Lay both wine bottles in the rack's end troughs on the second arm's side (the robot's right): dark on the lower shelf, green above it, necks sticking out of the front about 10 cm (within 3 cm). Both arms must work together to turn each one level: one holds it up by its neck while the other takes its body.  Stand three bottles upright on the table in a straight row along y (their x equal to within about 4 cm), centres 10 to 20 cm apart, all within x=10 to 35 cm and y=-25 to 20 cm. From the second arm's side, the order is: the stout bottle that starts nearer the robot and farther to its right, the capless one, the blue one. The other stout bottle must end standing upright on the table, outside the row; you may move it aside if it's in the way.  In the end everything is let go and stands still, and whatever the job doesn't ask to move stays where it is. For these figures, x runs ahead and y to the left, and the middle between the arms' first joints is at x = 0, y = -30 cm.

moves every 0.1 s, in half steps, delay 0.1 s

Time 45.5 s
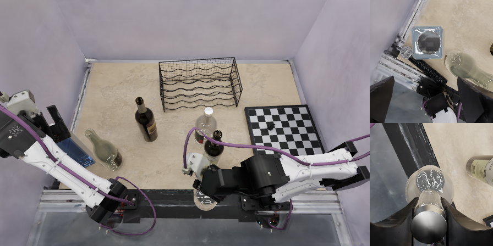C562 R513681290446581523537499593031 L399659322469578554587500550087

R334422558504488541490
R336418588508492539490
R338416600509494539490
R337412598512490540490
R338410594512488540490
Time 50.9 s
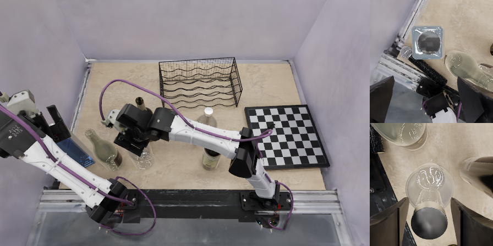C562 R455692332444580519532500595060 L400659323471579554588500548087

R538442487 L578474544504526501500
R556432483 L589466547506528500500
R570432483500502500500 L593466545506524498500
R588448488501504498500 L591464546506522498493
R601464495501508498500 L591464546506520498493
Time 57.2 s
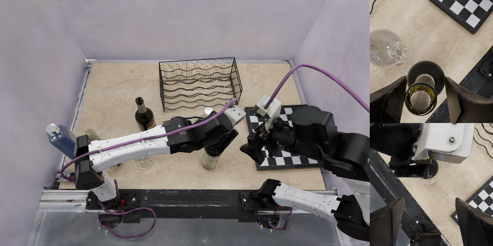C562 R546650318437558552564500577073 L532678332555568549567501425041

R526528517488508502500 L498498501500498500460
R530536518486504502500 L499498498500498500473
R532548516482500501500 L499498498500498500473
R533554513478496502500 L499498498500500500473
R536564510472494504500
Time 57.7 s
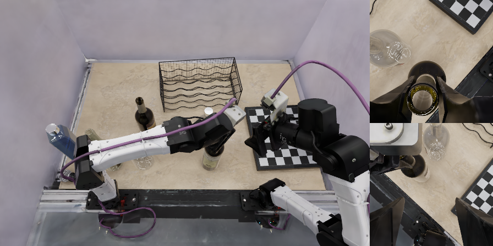C562 R555656326446562557577508564073 L532678332555568549567501425028

R539572513467494508500
R549588523459498510500 L505476503502498493490
R553596530456500513500 L512454505504498486490
R558600533454504514500 L517414508506498479490
R563598536456508515500 L522374510510498472490
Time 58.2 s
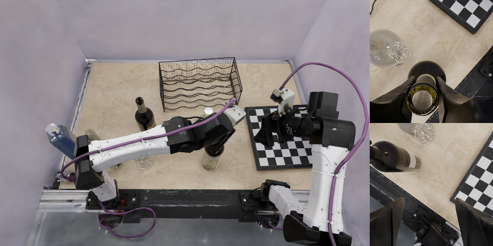C562 R569673335451573547583525549073 L531678332554568549567501425028

R563594536458512514505 L520360503510506472490
R563590538458516514505 L519358492512514469490
R545570532462518513500 L505398475508528479490
R530552522465522510500 L491440457505542490490
R501528502465530508500 L478464448503548497490
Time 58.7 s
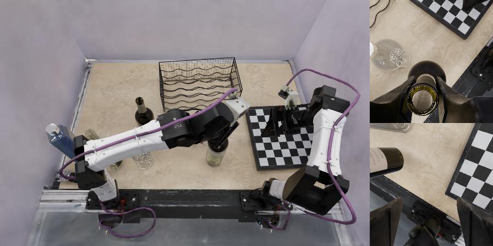C562 R580690344449580531585543529077 L533667330560567545561500420028

R479510485463536509500 L472468442503550497490
R463500475457542511500 L473464452503542495490
R452494471455544511500 L482462461502534493490
R448492465453546512500 L494456479504522486490
R447490463453548510500 L502454487506514484490
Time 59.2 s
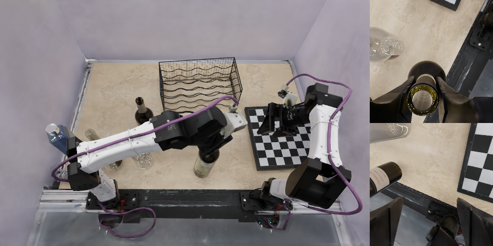C562 R576691344452584526587550501077 L527672322561574529542501409028

R449488463453548510500 L504450493507510481490
R449488463451550510500 L505444496506508479490
R451490462451550510500 L506442498506506479490
R450490458449550511500 L505444496506506479490
R450490457449550511505 L506446498506504479490
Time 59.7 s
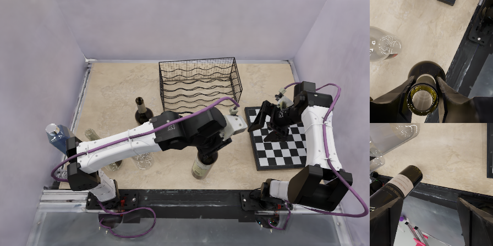C562 R566690342453586520580551468077 L526671322561574527540501408028

R450490457447550512505 L508454500505502482490
R447488455445546510505 L513470502504500486490
R446486453443544511500 L516488504502500491490
R445486449441540511500 L516498504
R445484449439538512500 L511500503
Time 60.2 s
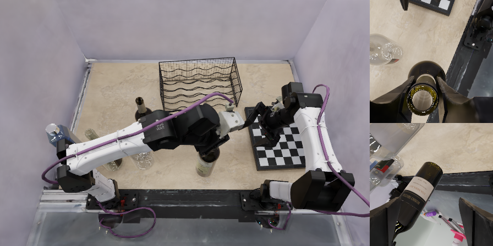C562 R558688339451587512567546442083 L526665321567568528539500408028

R443482448437536512500 L509504502
R441480449434534516500 L507506502
R439478449432534516500 L505506503
R439476449432534516500 L505506503
R439474449432532516500 L504506501
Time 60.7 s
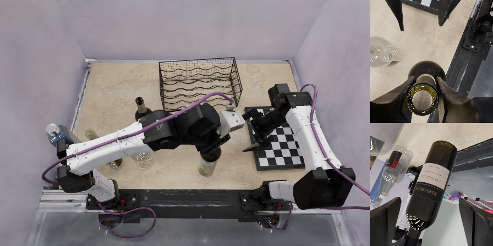C562 R546686333446584496550528418083 L527665321568568528538500408028

R439474449432532516500 L502504501
R448478453436530515500
R456480457441526513500
R471484465455520509500
R481486470464512506500
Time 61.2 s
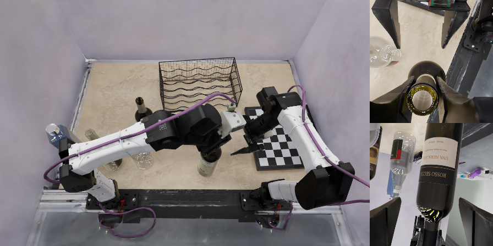C562 R537684329438577484535510407083 L527666322567568528538500408028

R490488474472508504500
R495490475478504504505
R496490474480502504505
R496492474482500503500
R499492477484500503500
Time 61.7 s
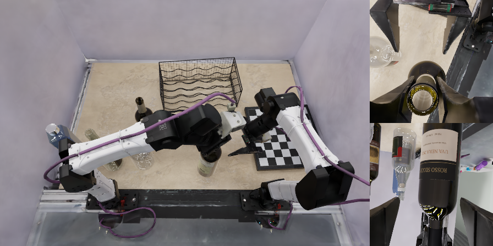C562 R536683329437575483532505405086 L527666322567568528538500408028

R501494481485500500500
R500498485489500499500
R500500494
hold
hold
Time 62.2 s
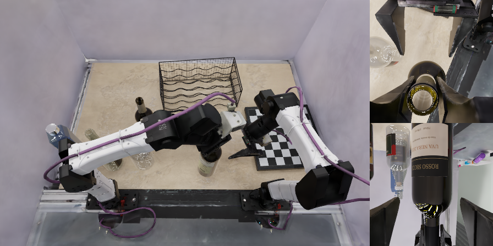C562 R536682326436574477532498405086 L528666322568568528538500408028

hold
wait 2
R491500498
R481500493
R462500486
R447502482503502503500
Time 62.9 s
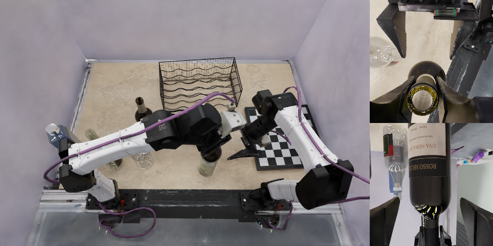C562 R534683324437574474534496406086 L528666322568568528539500408028

R436506481506504505500
R429508486506506505500
R432508495506510505500
R435508498506510505500
R450506507506510505500 L499498504
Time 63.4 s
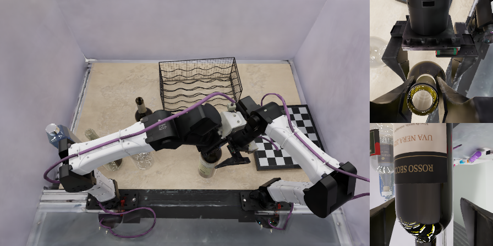C562 R522685317438573472536495407087 L528666321568568526538499407028

R462504511507510504500 L499498504
R476502518509510503500 L499498504
R484502517509508503500
R491500517511506503500
R494498516511504501500
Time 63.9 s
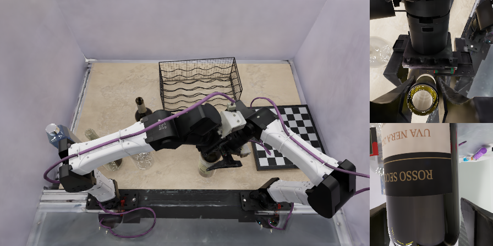C562 R517686317437572472533493406087 L527666321568568528538499408028

R498498513511504501500
R497498511511502501500
R499498511513502500500
R499498511511502501500
R500498508509502502500
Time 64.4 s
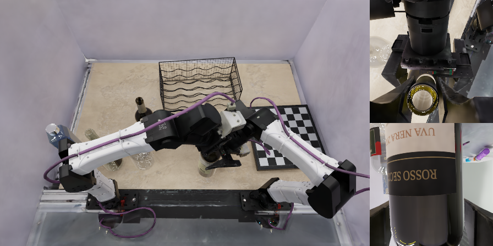C562 R517686318436573475532496405087 L527666321568568528538499408028

R499500504
hold
hold
hold
hold
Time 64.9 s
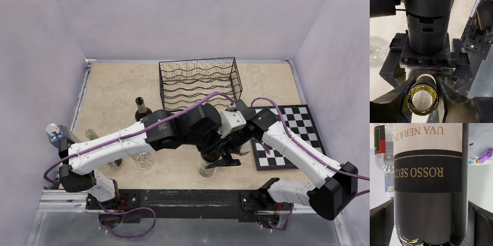C562 R517686319436573478532499405087 L527666321568568528538499408028

hold
R499500498498498501460
R499500498498498501460
R500500500498500501460
R500500500500500500460
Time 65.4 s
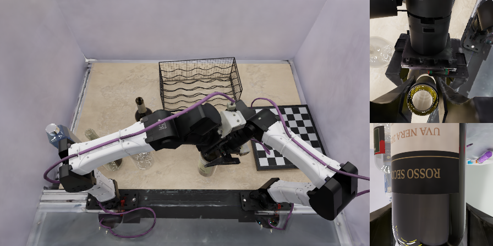C562 R517686318436573477532498405073 L527666322568568528539500408028

R500500500500500500460
R500498500500500500460
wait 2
R506498505503500497490 L504496499505500496490
R511496509509500495490 L511490501512502492490
R525492520521502487490 L520480503525502484490
R538488528532504482490 L529470508537504477490
R550484535543504475490 L538458508547504469490
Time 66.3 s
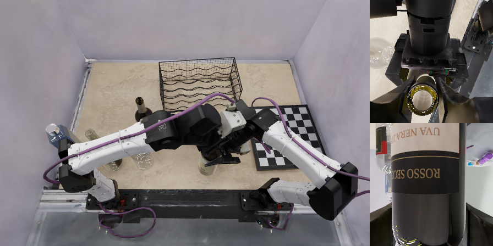C562 R518686320438576482531503405073 L528665322569565531538504408028

R557480537546506474490 L544450508552504466490
R559478539548506471490 L547446509556504463490
R562476540548504471490 L545444510557504460490
R560472541550504471490 L542444508557504460490
R561466542552504472490 L542444506559506461490
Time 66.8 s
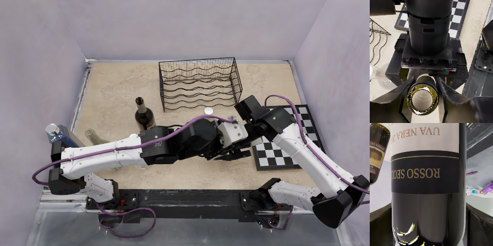C562 R528683326451587506529523407073 L534660322580542543537522410028

R559460543555504473490 L540450503560506463490
R560454547557506473490 L540454501559506466490
R558446547557506473490 L537460497557506468490
R555440551559506474490 L537466497558508470490
R552434549559506474490 L534474494557508473490
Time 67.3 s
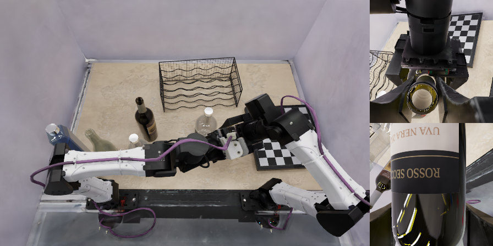C562 R538677333467588534531544416073 L541656323587515547538542417028

R552430549562506475490 L535482492557508475490
R552422547563506475490 L536490489556508477490
R555418551565508474490 L539500491556508479490
R553410551568510476490 L539508491555508482490
R551404552570510477490 L539518491554510484490
